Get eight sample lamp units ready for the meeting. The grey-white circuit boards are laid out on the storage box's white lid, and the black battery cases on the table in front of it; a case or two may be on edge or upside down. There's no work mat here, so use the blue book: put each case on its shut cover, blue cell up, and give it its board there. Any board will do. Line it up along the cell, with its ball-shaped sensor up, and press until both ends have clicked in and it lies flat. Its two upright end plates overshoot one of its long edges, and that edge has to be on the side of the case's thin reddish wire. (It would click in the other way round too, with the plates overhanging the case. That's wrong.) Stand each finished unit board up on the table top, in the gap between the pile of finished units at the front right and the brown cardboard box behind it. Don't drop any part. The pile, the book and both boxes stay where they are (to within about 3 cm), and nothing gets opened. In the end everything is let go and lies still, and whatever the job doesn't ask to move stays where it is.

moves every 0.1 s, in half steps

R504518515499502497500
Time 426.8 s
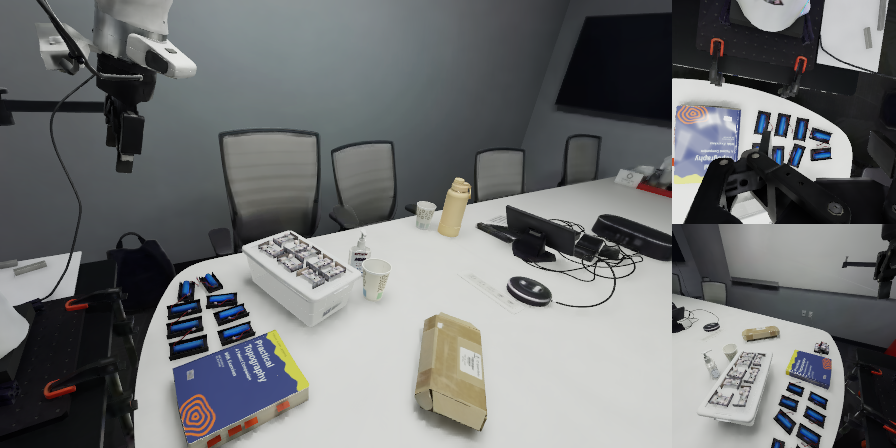C526 R410548387469595502440479577088e331461324

R507536529499502494500
R511556544498504492500
R512570557497506491500
R510576563498508492500
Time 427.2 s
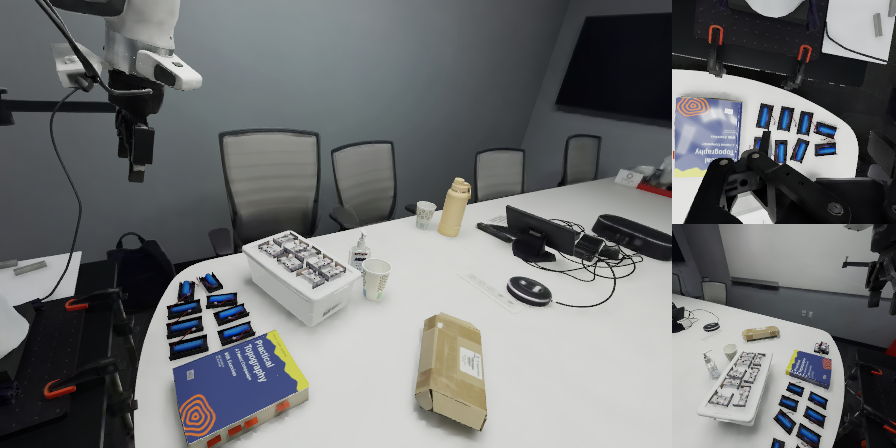C526 R412555392473596501440482578088e333460326

R511576566498508492500
R511576566498508492500
R511574566498508492500
R511574566498508492500
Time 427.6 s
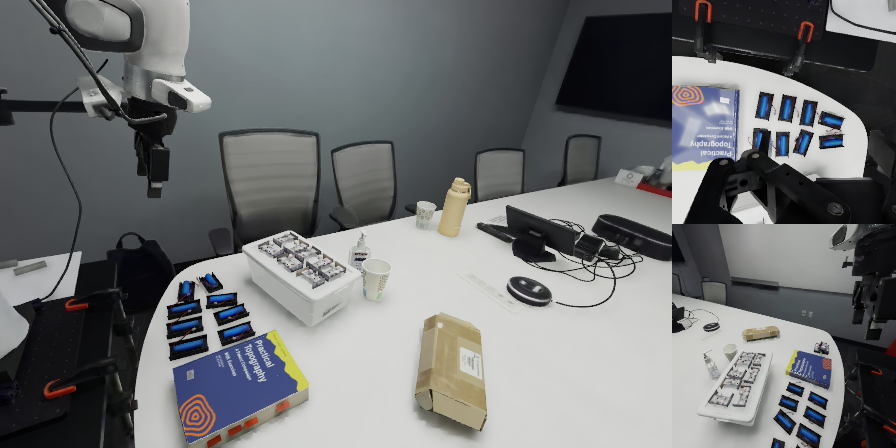C526 R414565400478598501440486579088e340456331

R512574567498508492500
R512574567498510492500
R512576567500510493500
R511576566500510493500
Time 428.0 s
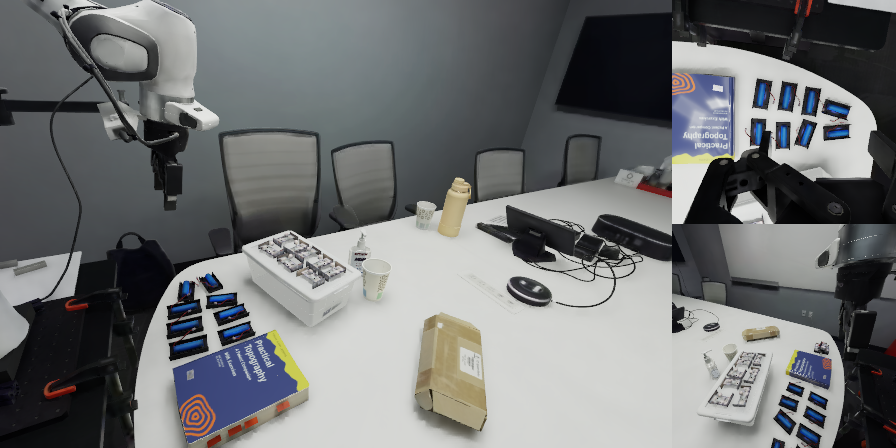C526 R417576409483599500442490581088e348453339

R511576566501508491500
R511576566500508490500
R510576567501508491500
R511576568500510493500
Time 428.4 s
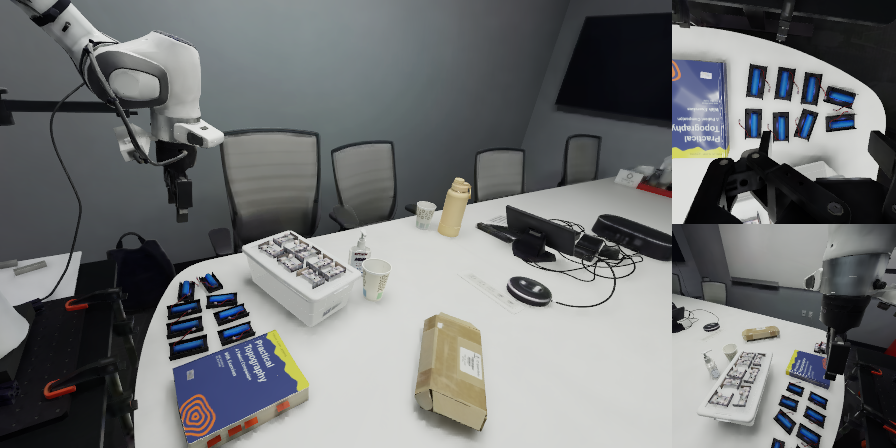C526 R418587417489599501444493582088e358452348

R514574568498508492500
R517574570498508492500
R520574570497508491500
R520574567498506492500
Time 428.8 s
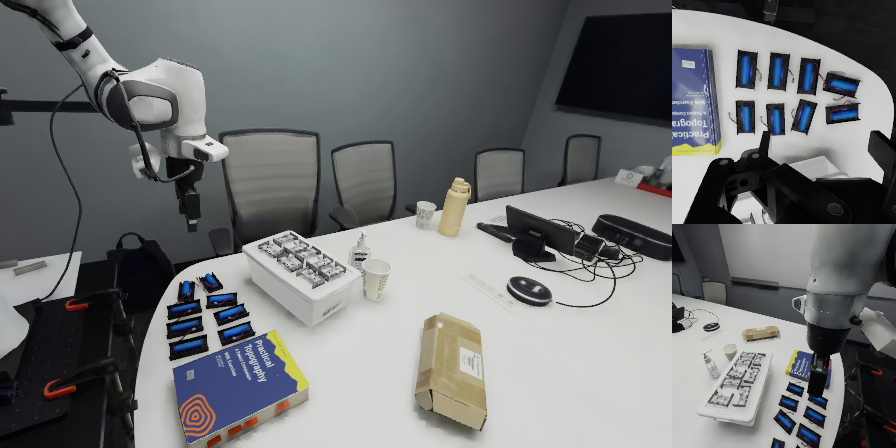C526 R420596424493600500446496584088e367452357

R519568561498506492500
R515556552500506493500
R513546545500504493500
R512538540499504494500
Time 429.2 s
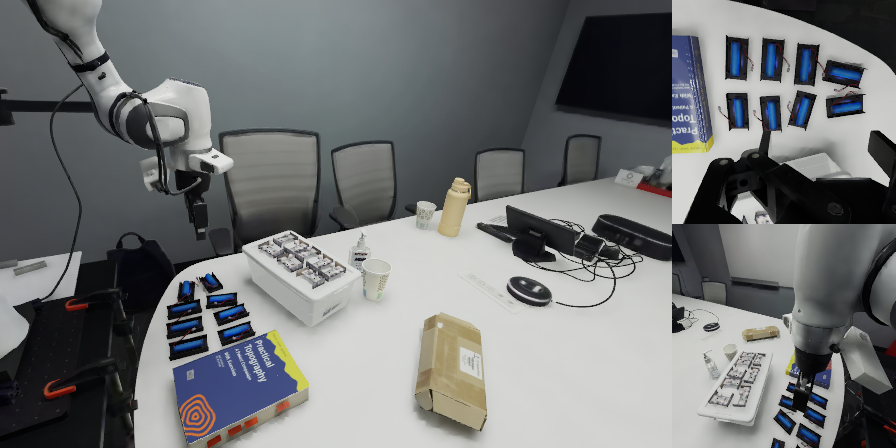C526 R422605431496600500448498585088e377456366

R510530536499504494500
R510524531501504496500
R508520527
R509518523
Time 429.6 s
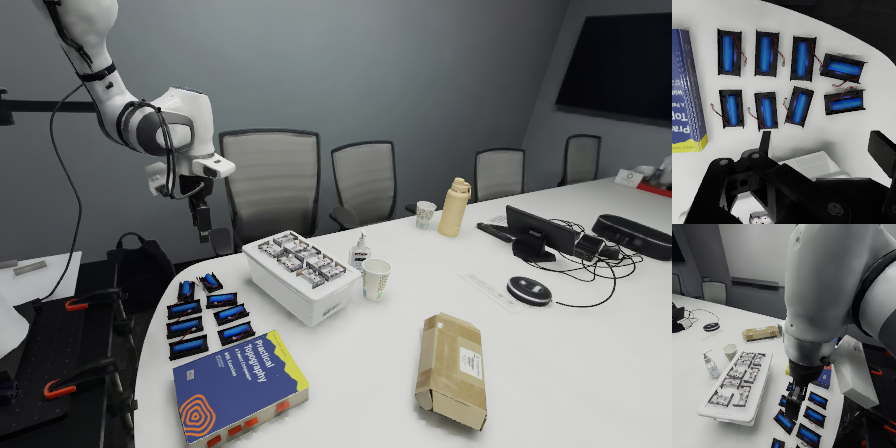C526 R422609435497600500449499586088e382458370

R508514517
R509512516501502496500
R509512516499502494500
R509512516499502494500
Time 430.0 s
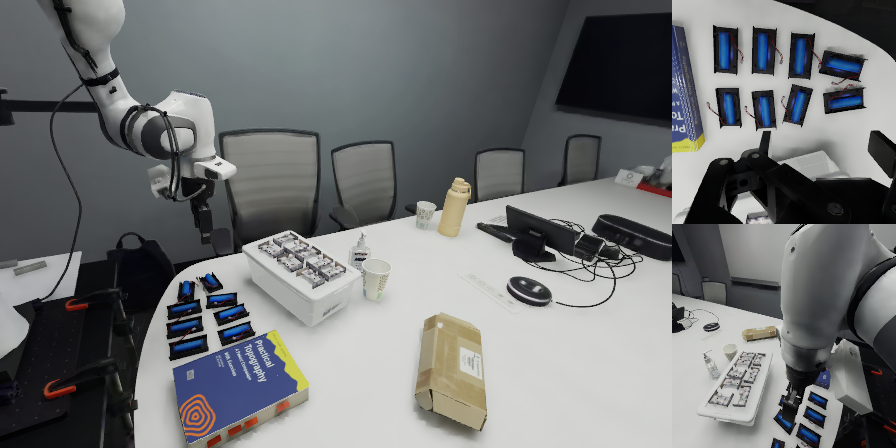C526 R423611436498600499449499586088e383459372

R508508513
R508506510
R508502506
R508500506
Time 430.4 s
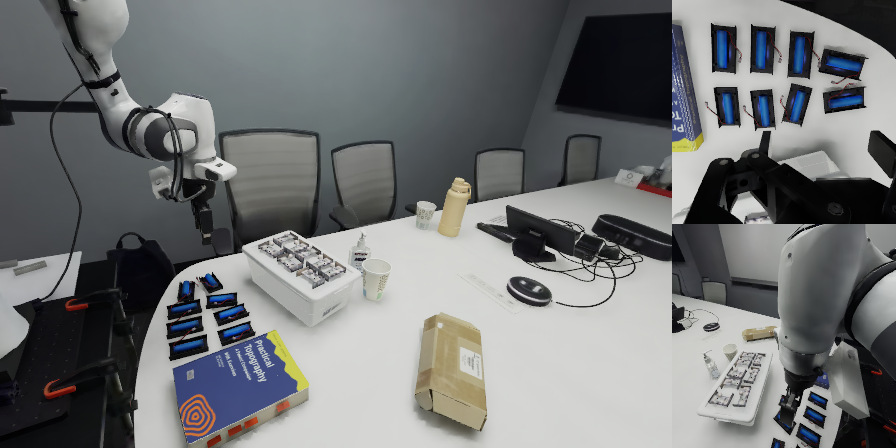C526 R423612437498600499449500586088e384459373

R507500505
R507500505
R505500503
R503500502
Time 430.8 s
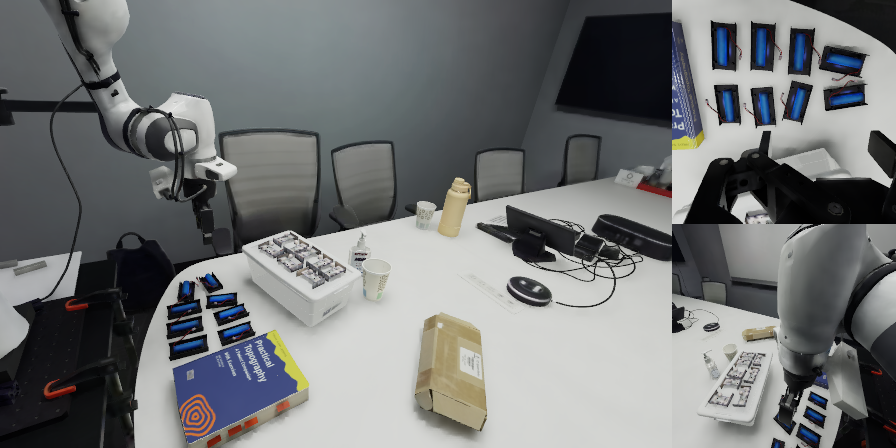C526 R423612438500600499450501586088e384459373

hold
hold
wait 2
R502480494
R501460488
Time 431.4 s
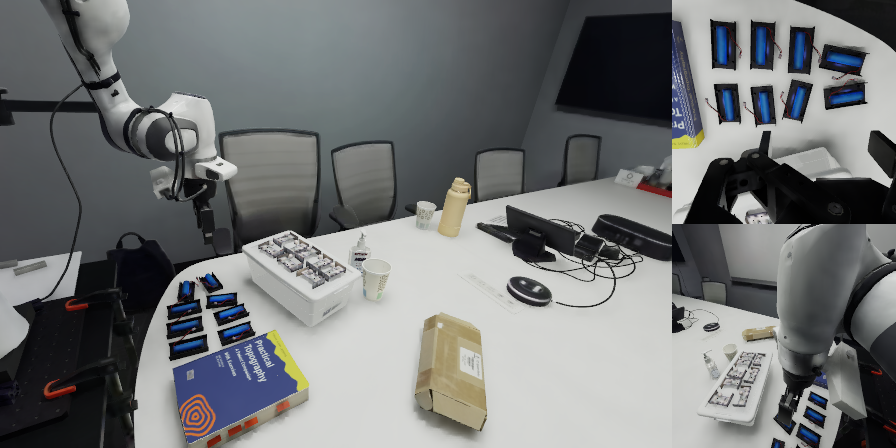C526 R424611438500600499450501587088e384459373

R505472465499502504500
R505486436496504509500
R506510414495504511500
R504530406495504514500
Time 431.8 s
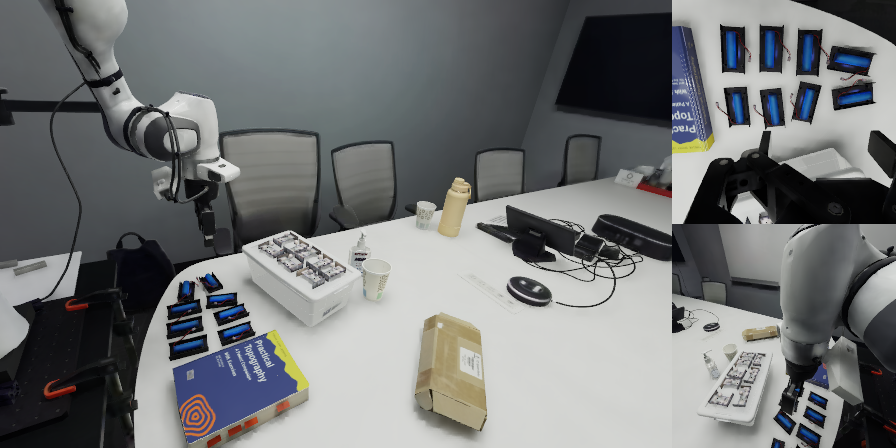C526 R426612432498600498453501588088e384459372

R501542406495502514500
R500550415497502512500
R500556422498502513472
R502560426498502513472
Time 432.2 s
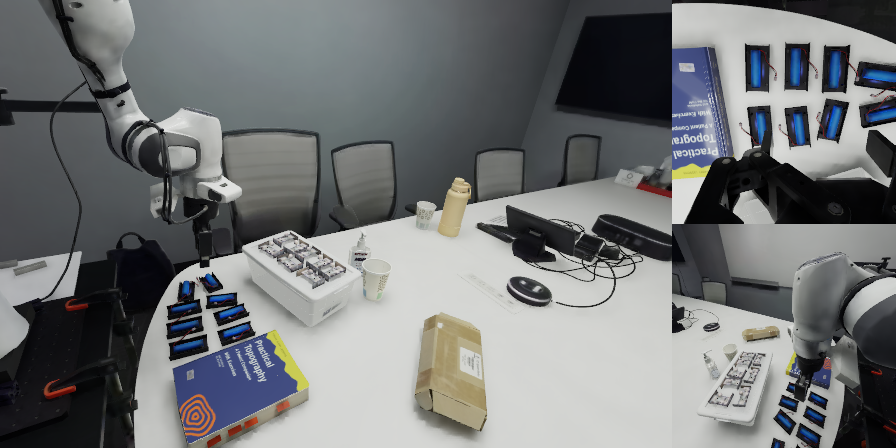C526 R427618420493600494455502589081e388460371

R504562427498502513475
R505564429499502512484
R503568432499502512493
R502570436499502512500
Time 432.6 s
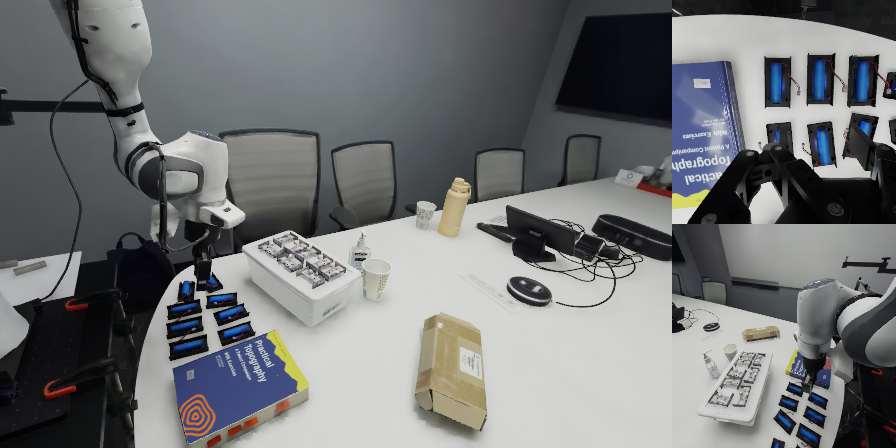C526 R428628409488599492457502590060e396464373

R501576442500502510500
R503578449500502510500
R503582461500500507500
R505580472500500507500
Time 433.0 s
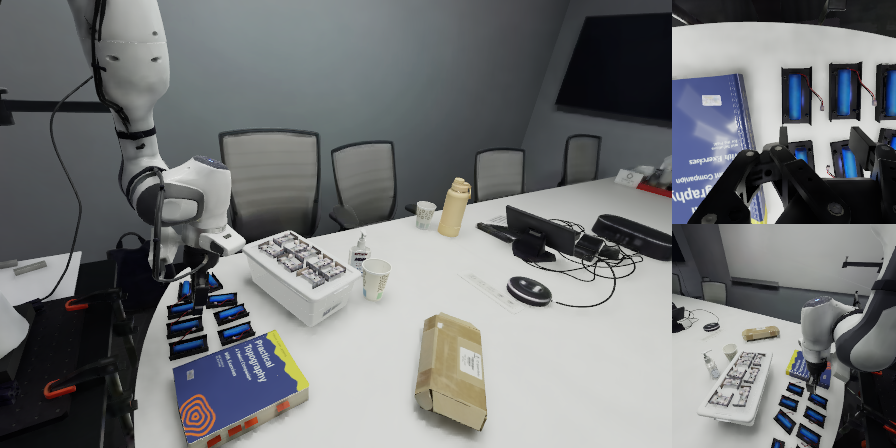C526 R428639402484598491459502591060e405471376

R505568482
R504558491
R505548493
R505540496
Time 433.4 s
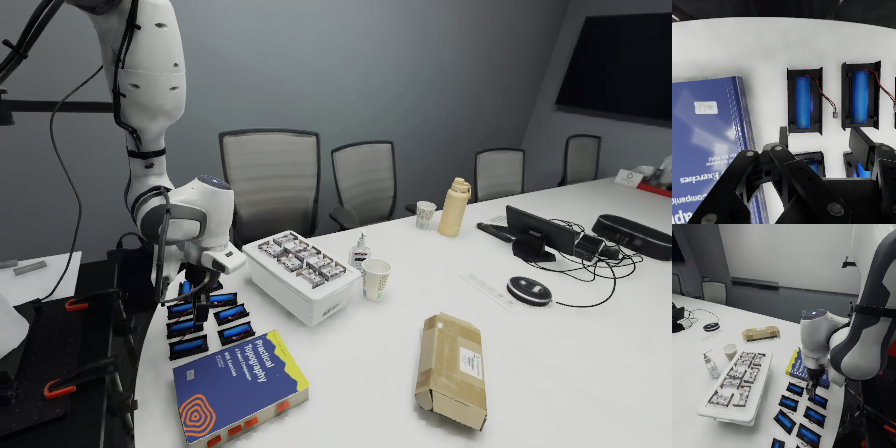C526 R429647400483598491460502592060e411478380

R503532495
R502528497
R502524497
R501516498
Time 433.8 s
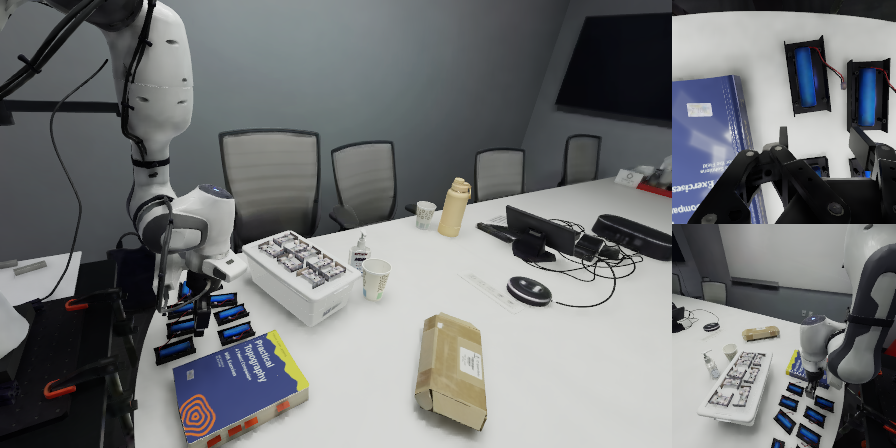C526 R429651400483598491460501592060e414481381

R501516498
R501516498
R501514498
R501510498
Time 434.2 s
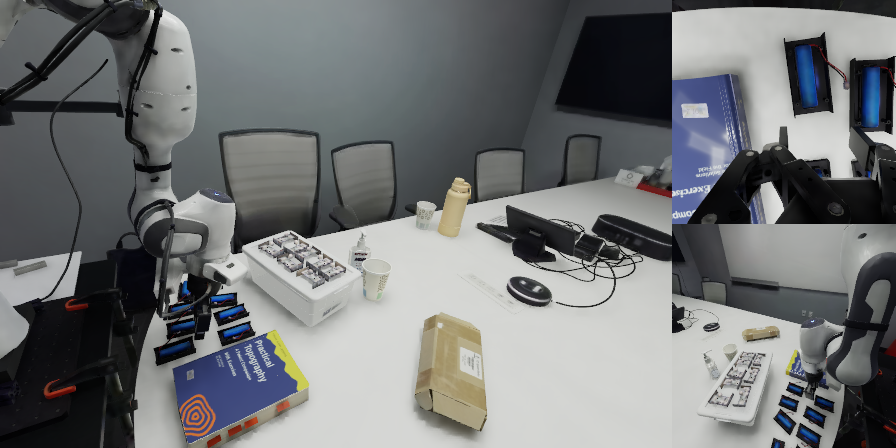C526 R429654400482598491460501592060e415483382

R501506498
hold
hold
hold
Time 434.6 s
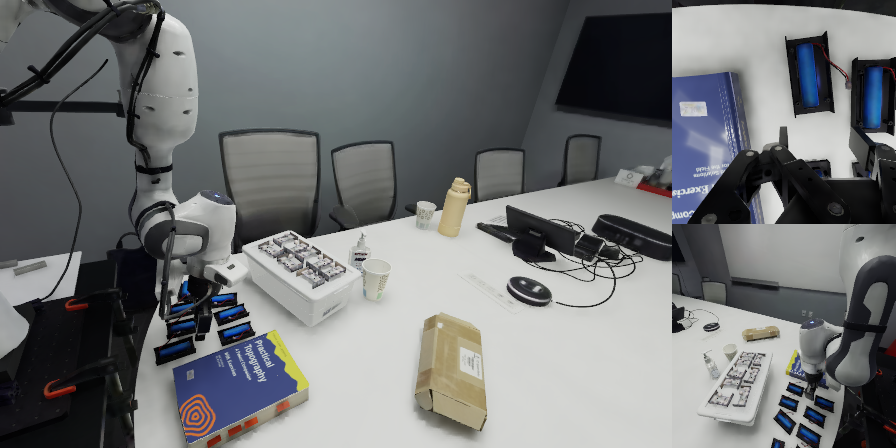C526 R429654400482598491459501591060e416484382

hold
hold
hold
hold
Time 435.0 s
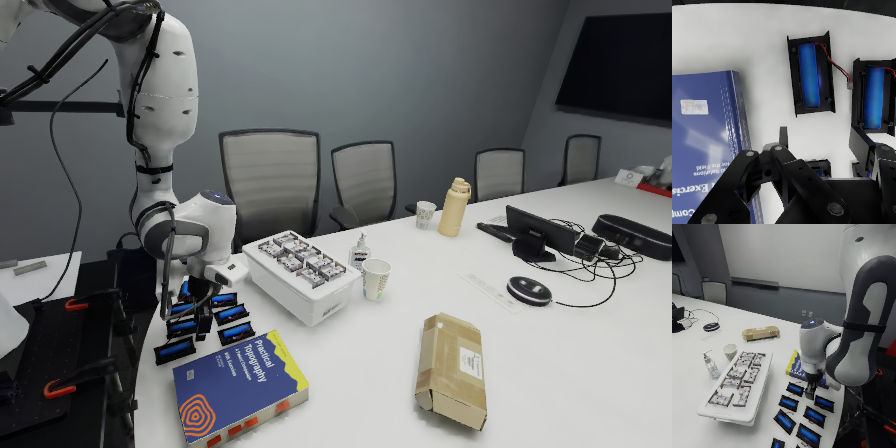C526 R429654399482598491458501591060e416484382

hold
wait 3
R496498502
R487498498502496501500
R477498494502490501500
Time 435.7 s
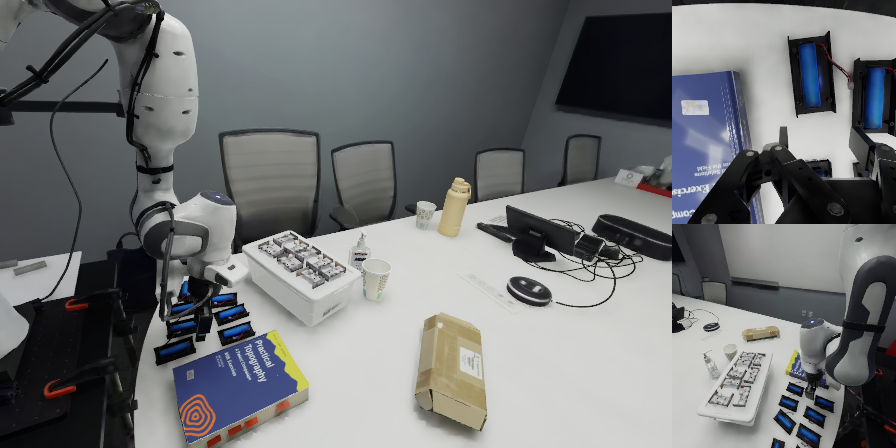C526 R429654399482598491457500590060e416484382

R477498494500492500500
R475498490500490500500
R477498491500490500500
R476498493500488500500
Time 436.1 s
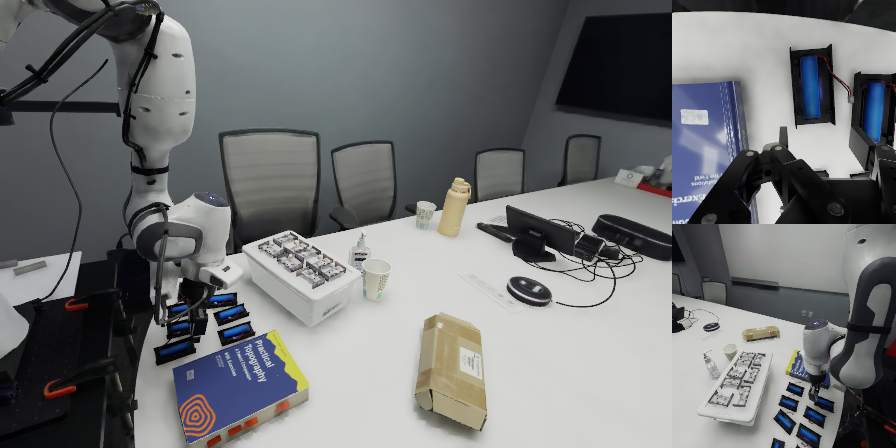C526 R426655398482598491454499589060e416484382

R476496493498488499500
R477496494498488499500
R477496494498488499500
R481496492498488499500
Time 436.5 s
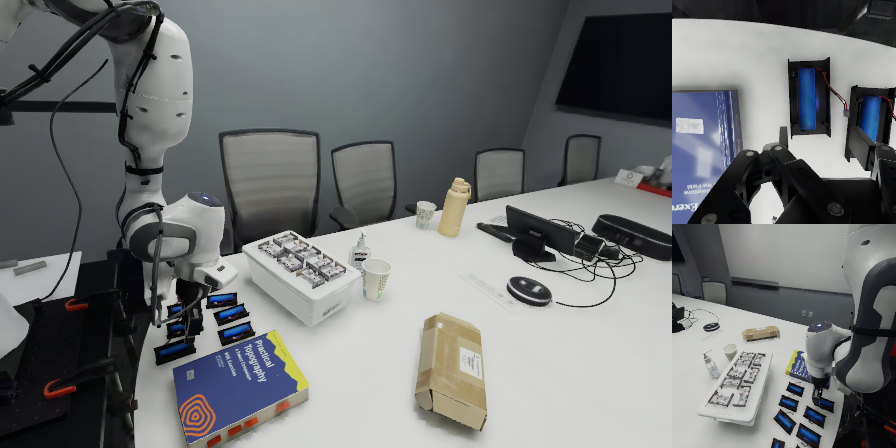C526 R423655398482598491451499587060e415484383

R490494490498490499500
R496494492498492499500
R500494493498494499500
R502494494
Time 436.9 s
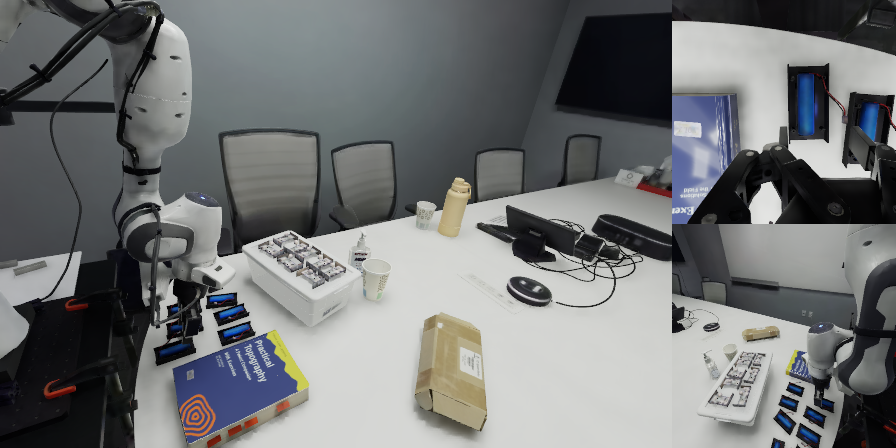C526 R422655397482598491449498586060e415484384

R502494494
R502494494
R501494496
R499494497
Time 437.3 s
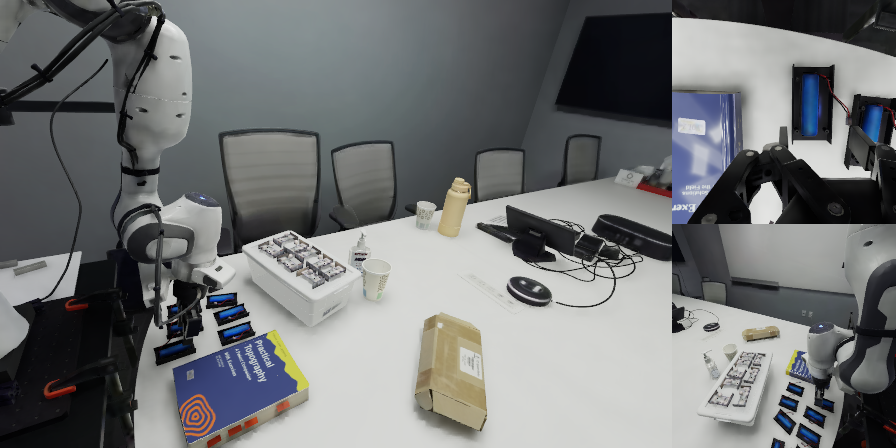C526 R422655396482598490447499585060e415484384

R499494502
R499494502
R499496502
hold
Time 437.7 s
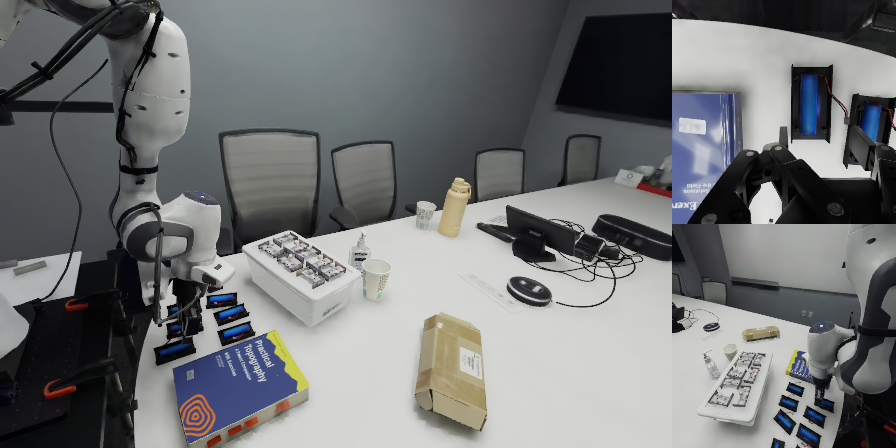C526 R422654397483598490447499585060e414483384

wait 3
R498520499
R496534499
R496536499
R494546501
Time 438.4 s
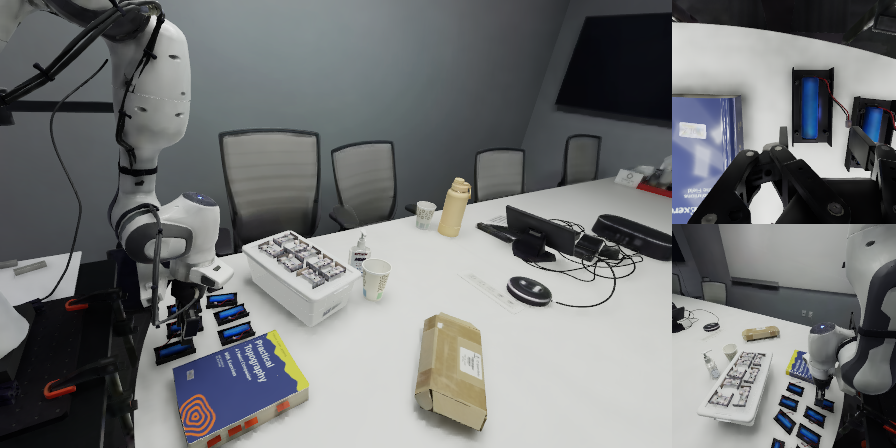C526 R421655396482598490448500585060e415484384

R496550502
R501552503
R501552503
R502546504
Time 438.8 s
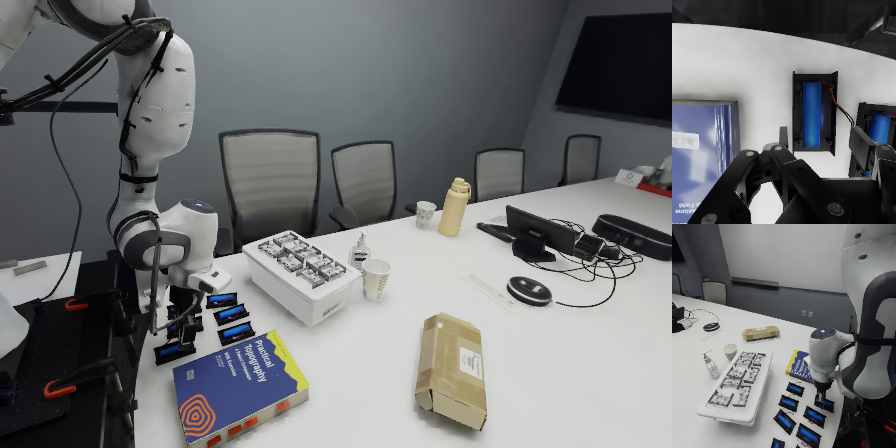C526 R420659395482598489448500585060e417488386

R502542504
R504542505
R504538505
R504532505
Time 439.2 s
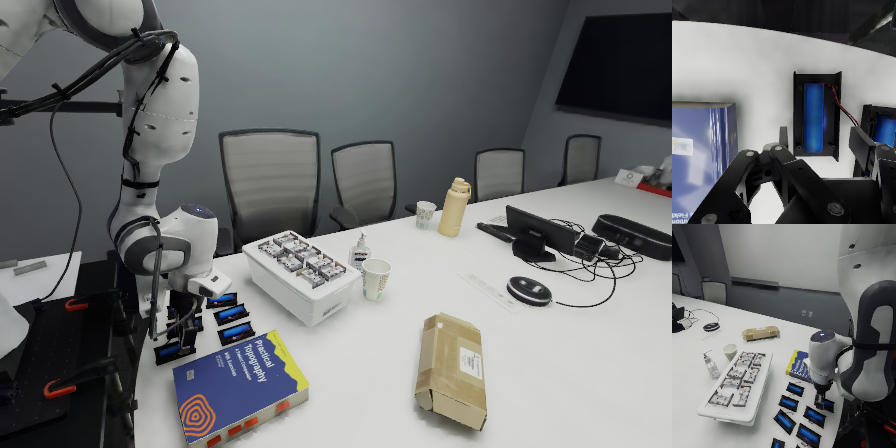C526 R420661395482598489448500585060e418490387

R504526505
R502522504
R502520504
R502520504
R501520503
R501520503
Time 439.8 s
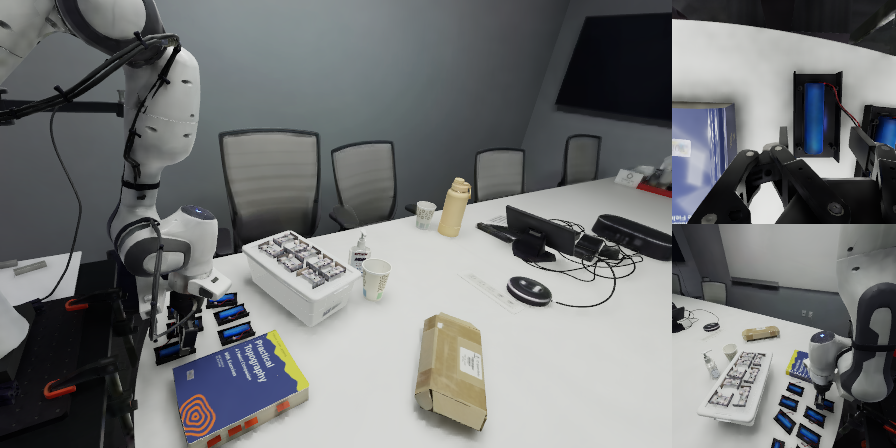C526 R420662395482598490448500585060e418491388

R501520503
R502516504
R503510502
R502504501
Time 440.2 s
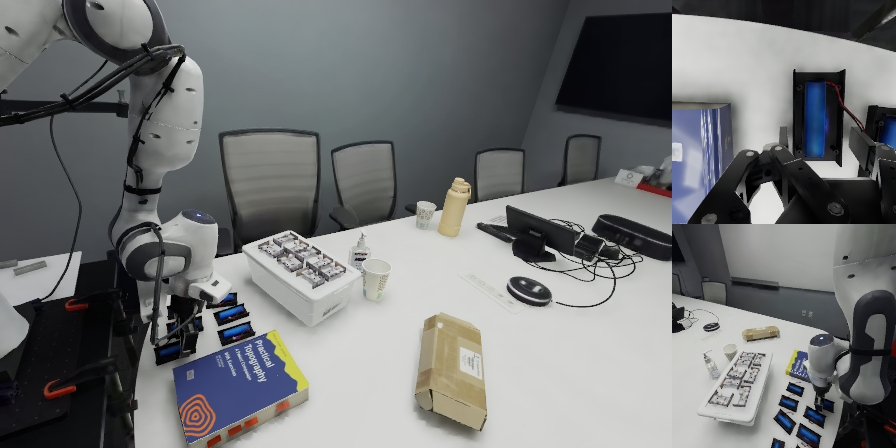C526 R420665396482598490447499585060e419494389

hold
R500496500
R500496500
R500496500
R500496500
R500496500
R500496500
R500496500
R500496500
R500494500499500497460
